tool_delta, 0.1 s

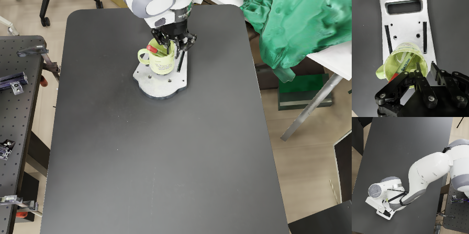R 1 783 618, -1 100 0, 95 1 -30, 27. Camera 910, 1 90 44, 100 -1 0

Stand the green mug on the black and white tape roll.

R501500499500500500501
